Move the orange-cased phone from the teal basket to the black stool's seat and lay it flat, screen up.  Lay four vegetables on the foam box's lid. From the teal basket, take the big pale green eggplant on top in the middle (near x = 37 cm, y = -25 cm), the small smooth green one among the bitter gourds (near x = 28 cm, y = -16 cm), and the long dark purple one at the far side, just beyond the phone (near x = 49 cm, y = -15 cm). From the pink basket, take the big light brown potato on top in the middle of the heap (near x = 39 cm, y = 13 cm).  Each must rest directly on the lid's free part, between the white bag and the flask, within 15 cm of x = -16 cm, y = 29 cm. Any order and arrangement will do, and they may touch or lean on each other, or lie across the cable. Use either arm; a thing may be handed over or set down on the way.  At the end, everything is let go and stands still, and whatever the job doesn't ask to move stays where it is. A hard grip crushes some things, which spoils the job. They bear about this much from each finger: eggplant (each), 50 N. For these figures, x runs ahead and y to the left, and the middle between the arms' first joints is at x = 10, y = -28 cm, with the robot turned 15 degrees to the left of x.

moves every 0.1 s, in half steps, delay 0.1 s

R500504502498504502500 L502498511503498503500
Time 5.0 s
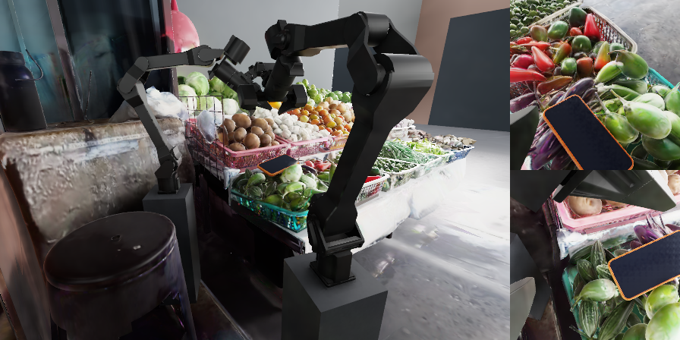C518 R504516436475564573595499533086 L511513464578562507508501400087

R499508504495508505500 L504496521505498505500
R500516510488516510500 L503492546510496510500
R501522515483524515500 L505490564514494513500
R502532521475534519500 L501488592520494521500
R500538527473542521500 L495486609523494525500
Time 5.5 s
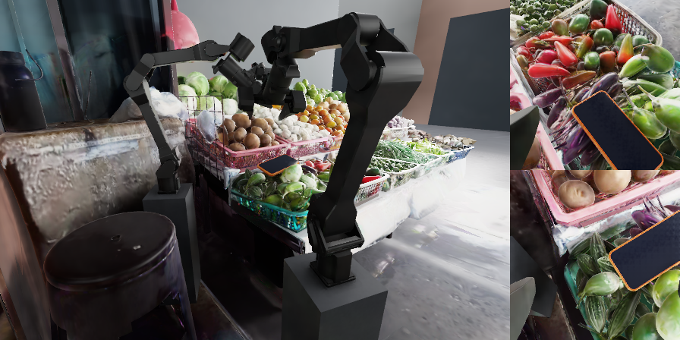C518 R505520439480569569598509519086 L512512475572568515511510401086

R502544529471548520500 L477490626527498534500
R502546529473550521500 L464494633529502539500
R504546529473552521500 L442506631528508543496
R502544529475554519500 L429512622525514546500
R504544529478554516500 L419520603521520545495
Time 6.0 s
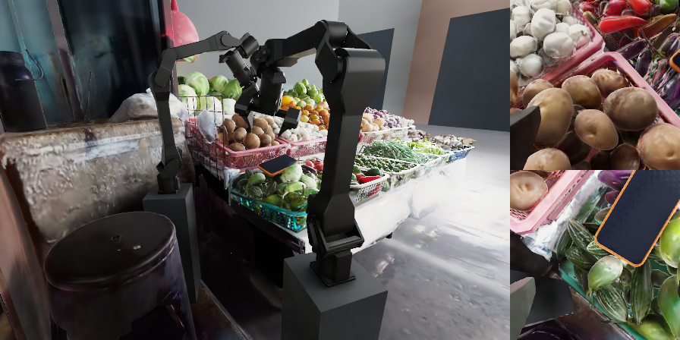C518 R506532446495583556593524473086 L503511506549582530501534406082

R504546529479554514500 L415522590519524545500
R506550532483544511500 L427520564513522535500
R504552531488536510500 L439518548506520530500
R504556531493524505500 L459510530502514519500
R504558529495516503500 L471508520501508513500
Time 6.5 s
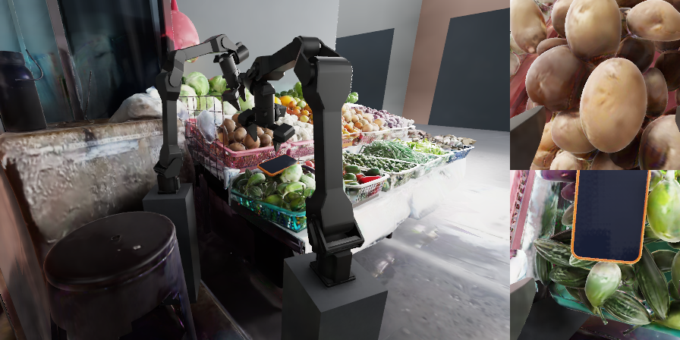C518 R507545454507590542573524436086 L485516524527590533473540413078

R503550525498508502500 L488502508501504504500
R504542521 L497500503
R501528515
R500518510
R499508504
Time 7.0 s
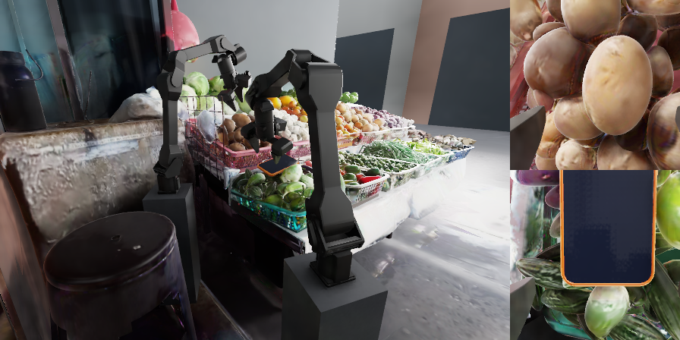C518 R509556459509591540569524431086 L482517526525591533469540414078

hold
hold
hold
R500506502 L502510500497498503500
R500512502 L502518502495496505500
R501526506500498502500 L505532505490496508500
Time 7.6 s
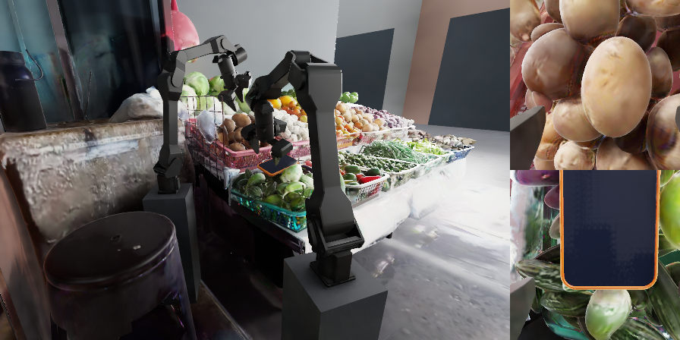C518 R509557460509591541569524431086 L483518526524592532469538413078

R502536509 L507542508487496512500
R504538511498498502500 L507544508488496510500
R502536511 L507540508492498509500
R499526512 L507536508494498507500
R500524510 L505532507495500505500
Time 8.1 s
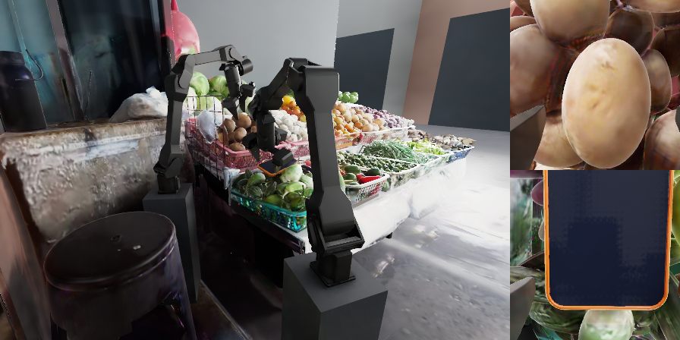C518 R509565462507592540569524432086 L484527527516596524469528409078

R501516506 L503522507
R499512504 L501514504
R500506502500498500491 L502506502500500500491
R500502500500498500491 L500502500500500500491
R500502500500500500482 L500502500500500500482
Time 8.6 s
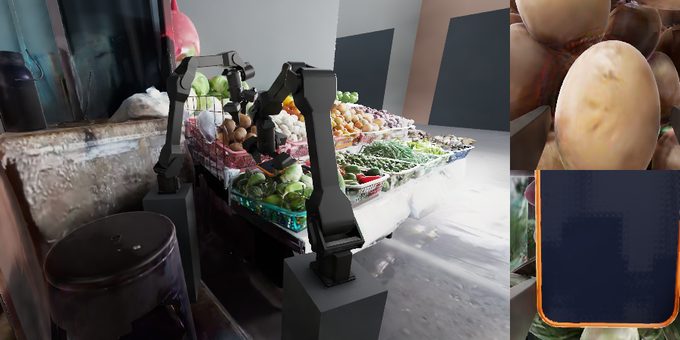C518 R509568463507591540569524432078 L485532529514596522469526409070

R500500500500500500491 L500502500500500500482
R500500500500500500482 L500500500500500500482
R500500500500500500482 L498502498500500502482
R500500500500500500491 L500500498500500502482
R502500500500500500491 L502500498500500500491
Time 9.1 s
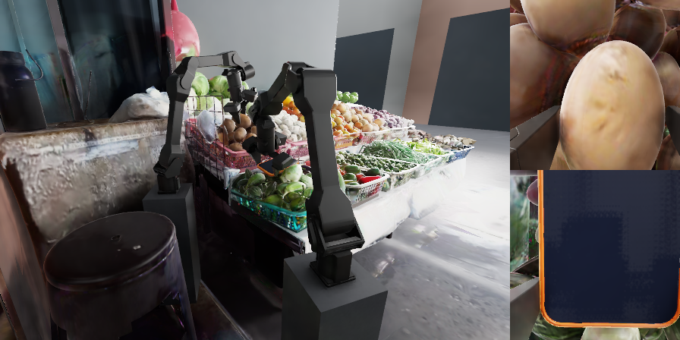C518 R509568463507591540570524433076 L485532529514596523469527409059

R502500500500500500491 L500500500500500500491
L498502500500500500491
hold
hold
hold
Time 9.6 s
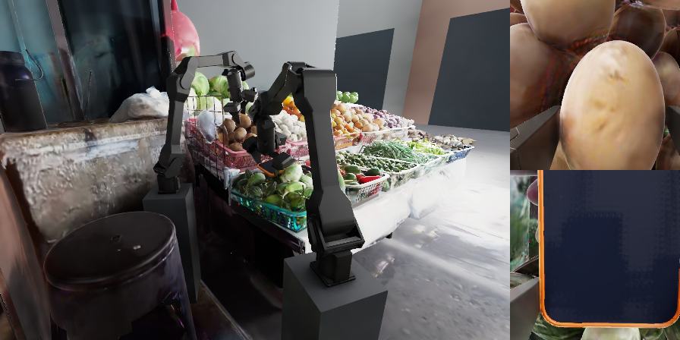C518 R509568463507591540570525433075 L485532529514596523469527409059

R500498500 L500494500
R498496500 L500490498500500498490
R500490500 L498474500506498493490
R500482502 L496458499511494488490
R498470500 L494430501517486479490
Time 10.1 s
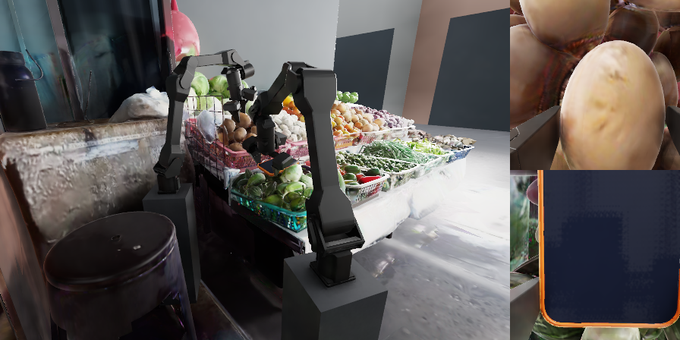C518 R509568463507592539570524432075 L485529528516596524470528409058

R498458498 L491410504518482471490
R493448492 L476394507522474464490
R488444487500496500490 L463386511523466460490
R477446475498488500490 L444388515521456457490
R469450465496484499490 L429392516517452457490
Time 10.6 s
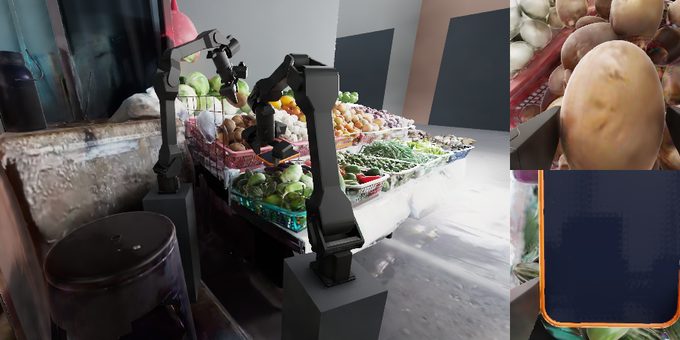C518 R508557461507592538571523433075 L479506529533584544500547412058

R453462451492476498490 L411412516513444460490
R443466441492470498490 L399428511508440461490
R433478431490464498490 L393450504502436462490
R430488426491460496490 L392464498498432461490
R426496427491460496490 L394480488493430458490
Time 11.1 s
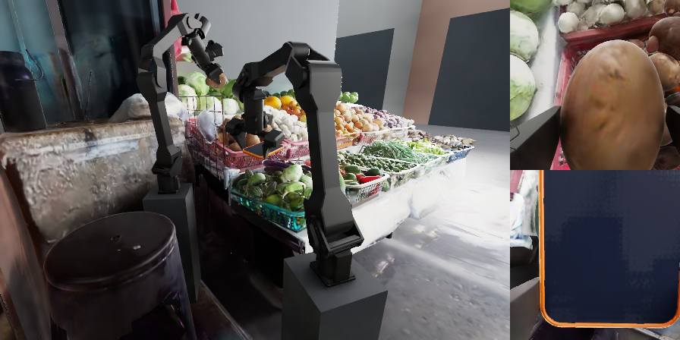C518 R495550447500595532585517451075 L455488532529569566558542430058

R423498430493462496490 L397488482491430457490
R418502434495462497490 L401494475491428457490
R415506437497464495490 L407494468491428457490
R415510439499466496490 L409496466495428456490
R411512438501466496490 L409496466499428459490
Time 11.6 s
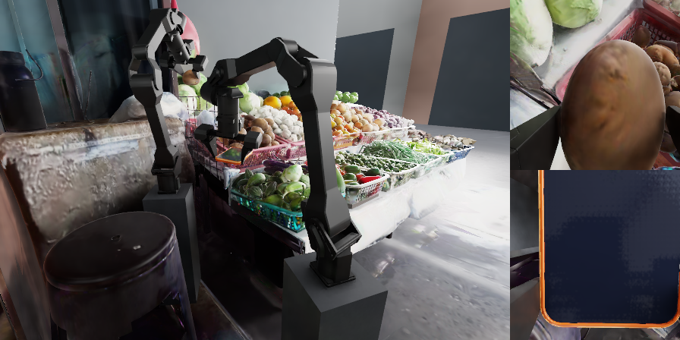C518 R475551430494597525597511480075 L430486526509568573598508480058

R413514437501466496490 L405496468502426462490
R417516437501468496490 L401496467504424464490
R418518436501470496490 L393498465505422466490
R418520436503470497490 L389496464508422471490
R420524436503470497490 L386498458510420473490
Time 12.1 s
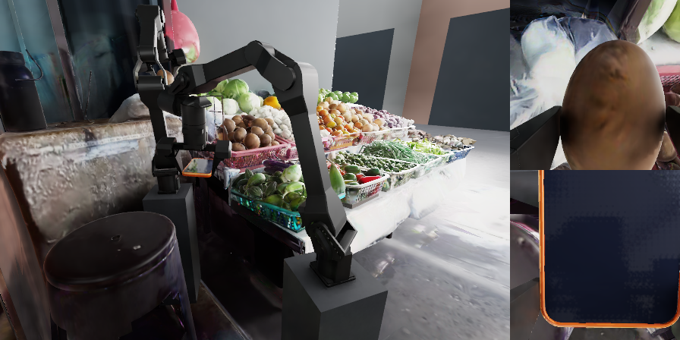C518 R455556413492597523599507508075 L404486517482568571587477544058

R418526436503470497490 L386498451511420476490
R420530434503472495490 L386498439515420479490
R422530434503472495490 L392496430516420481490
R425530429503472497490 L399502425516422481490
R428530425505472497490 L407506427516424481490
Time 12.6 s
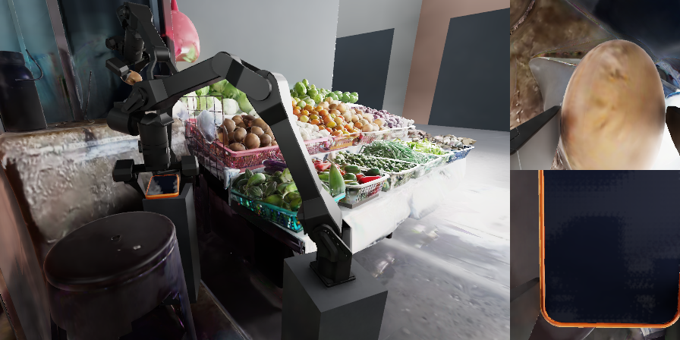C518 R435564396491597523594501533075 L377487502451568554532457584058

R434532427505474497490 L405520439516430481490
R440532428505476497490 L404526451514436481490
R450534438502482498490 L400540469512444480490
R458538448502486498490 L397550482510452480490
R467540464502490498490 L398564499506462481490
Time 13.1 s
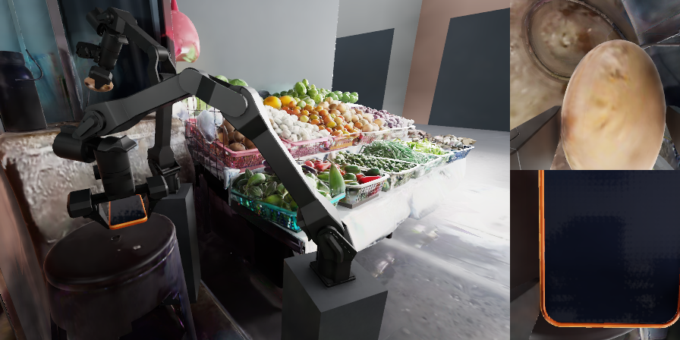C518 R421574379489597523586497551075 L353495490440574530475447581058

R473540474502492500490 L402570510502472482490
R482538488 L419570517499482485490
R489534496 L427570515498486489490
R492528498 L446562513497492493490
R492522498 L461556512495498495490
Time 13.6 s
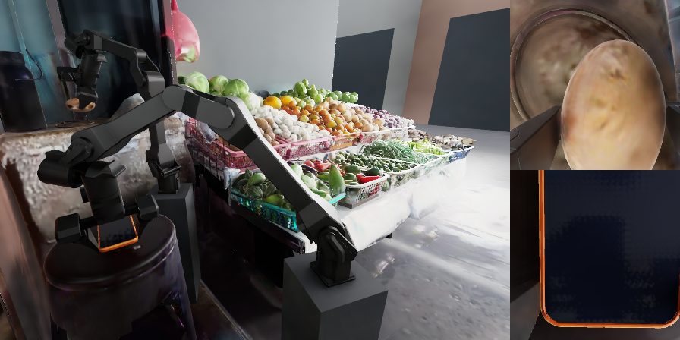C518 R417584375489596524584496554075 L332513493447583519452453574058

R497514497 L476540509
R497508497 L482530506
L491516504
R496500499 L496508501
hold
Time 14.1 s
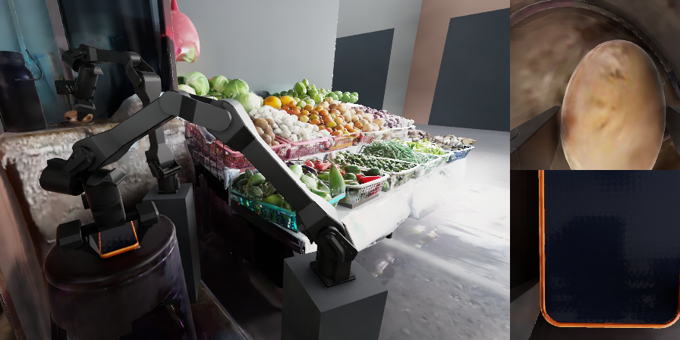C518 R417587375489596524584496554075 L327523495449584517451455575058

L497498497
L498494500
L498494500
L498494500
L498494500
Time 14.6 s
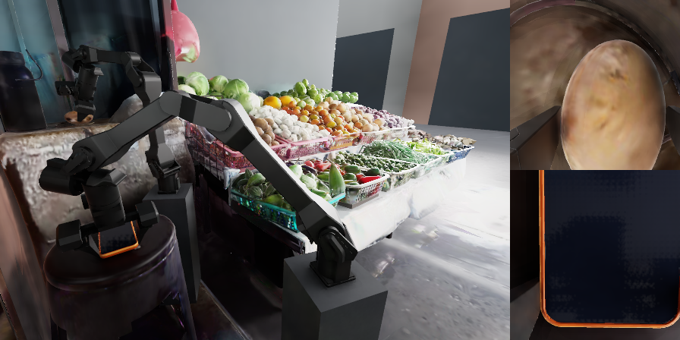C518 R417587375489596524584496555075 L327523495449584517451455575058

hold
hold
hold
hold
hold
R500502500 L500498500498502500519
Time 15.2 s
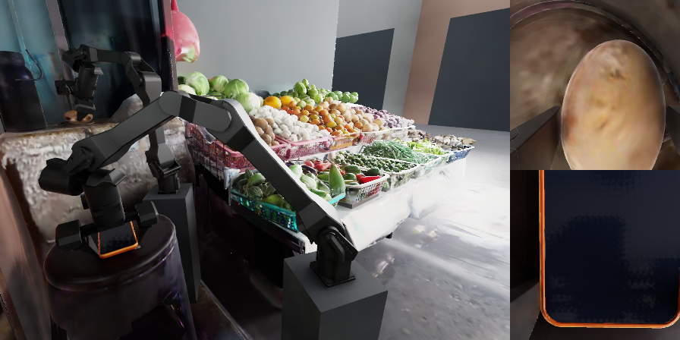C518 R417587375489596524584496555075 L327523495448584517451455575058

R500504500 L498496500498500500519
L502492498498500500513
R502504500 L507492497
R500502500500500500514 L515478499500502500500
R500502500500500500512 L521464496
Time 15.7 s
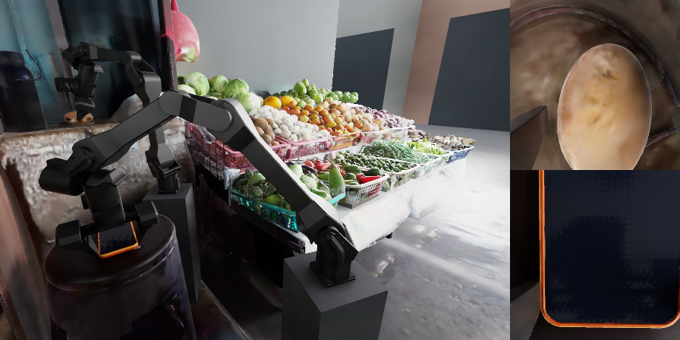C518 R417587375488596524584496555076 L328520494448584516451455575076

R500498500500500500509 L540446496505504505500
R502496498 L554436497507508508500
R502482498 L576428500508514510500
R502474498 L592428499508516512500
R507464495 L609434499507522514500
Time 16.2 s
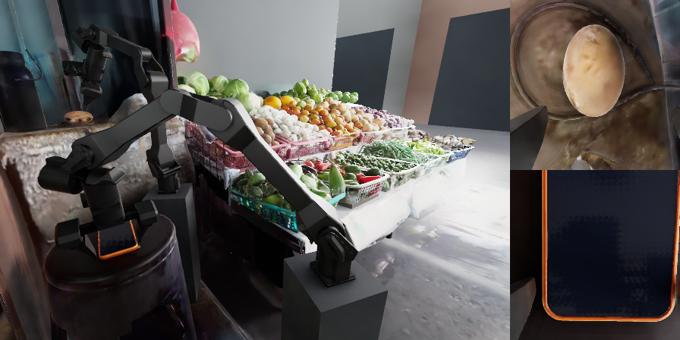C518 R416586375488596524584496555086 L341505494444579524459448575076

R516458493498498500500 L617442498507526514500
R533450487494496501500 L621458509506536511500
R546446483491494502500 L621468519504542509500
R566446479489490504500 L615478535502548509494
R580444478489488506500 L610484542500552508494
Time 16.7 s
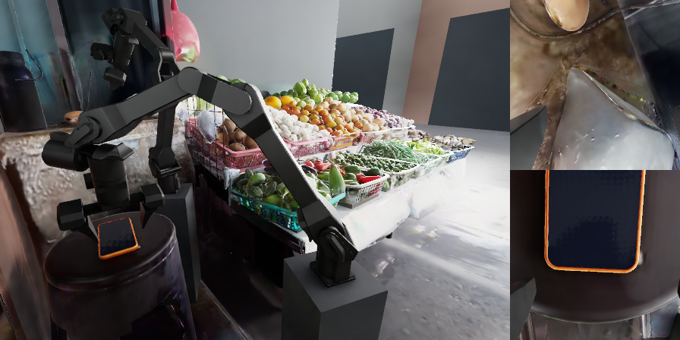C518 R423573372486597520582500557086 L370492496445570545489440579074

R589450476487488505500 L609492556499560506493
R589452474487488505500 L610496562497566505500
R578462480489488506500 L616498559497570505493
R563468485491490504500 L618496550497568505500
R541480490493494503500 L625496539499568506494
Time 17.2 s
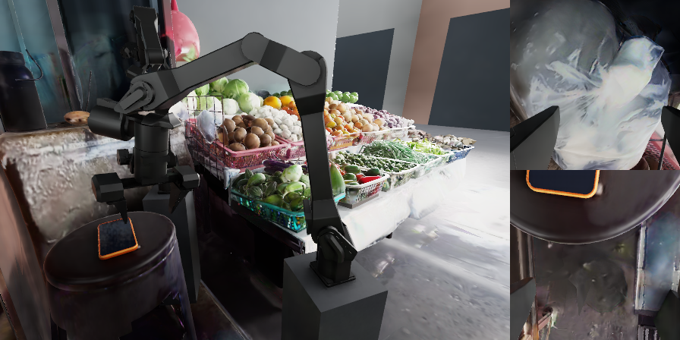C518 R443561366479598507576511565086 L398489510473568568535442573059

R528486494496496501500 L627498529499568506500
R513496497 L631500518499570506500
R505500497 L633500510498570508500
R502500498 L634502496501568506500
L636500486501568506500
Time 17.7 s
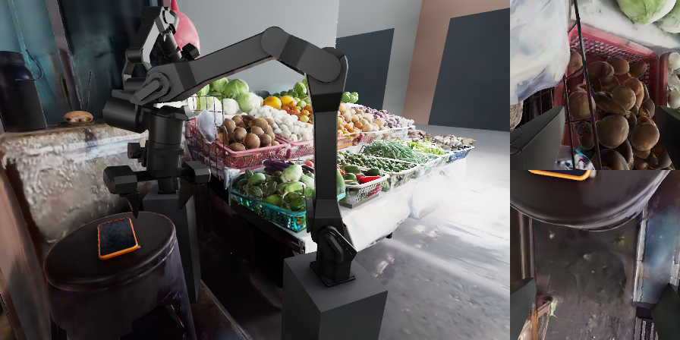C518 R448558365478597505574513566086 L430489516513568572574445539055

L635502469501568506500
L634500455503570507500
L627504439503566507500
L625508430502564509500
L618514415504562511500
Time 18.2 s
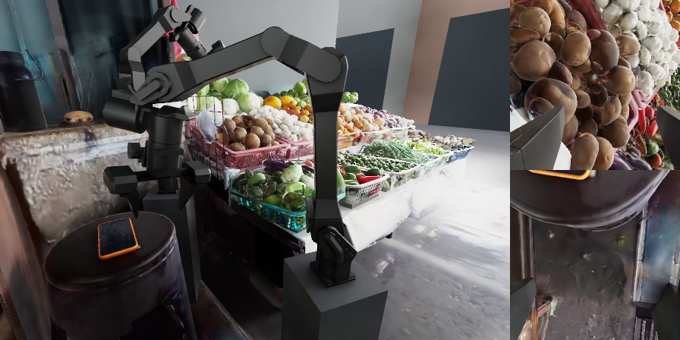C518 R448558365478598505574513566086 L464489506548568555585449489055

L607518408505558513500
L597526398509556514500
L591532390511552517500
L575544389512546519500
L558554392512540521500
